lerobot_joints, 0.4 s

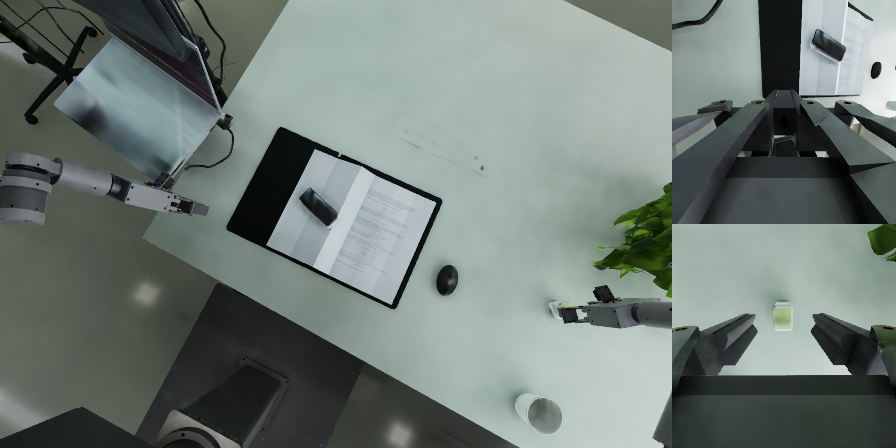R joints 143 -39 -119 -43 62 92 -39, 560 -631 97, 1 1 -100, 60 -80 0, 61. L joints 70 68 -62 -121 -40 88 -68, 376 257 172, 21 -44 -88, 1 -89 45, 0. Camera 328 -112 1084, 16 8 -98, 44 -90 0
{"right_j1.pos": 142.8, "right_j2.pos": -39.4, "right_j3.pos": -119.1, "right_j4.pos": -42.7, "right_j5.pos": 61.9, "right_j6.pos": 91.7, "right_j7.pos": -39.2, "right_grip.pos": 82, "left_j1.pos": 70.0, "left_j2.pos": 67.5, "left_j3.pos": -61.5, "left_j4.pos": -121.5, "left_j5.pos": -40.1, "left_j6.pos": 87.9, "left_j7.pos": -68.1, "left_grip.pos": 0}

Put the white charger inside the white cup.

{"right_j1.pos": 141.5, "right_j2.pos": -42.0, "right_j3.pos": -120.0, "right_j4.pos": -37.9, "right_j5.pos": 61.7, "right_j6.pos": 87.0, "right_j7.pos": -42.0, "right_grip.pos": 80, "left_j1.pos": 71.1, "left_j2.pos": 67.2, "left_j3.pos": -62.2, "left_j4.pos": -121.5, "left_j5.pos": -39.7, "left_j6.pos": 86.4, "left_j7.pos": -67.0, "left_grip.pos": 0}
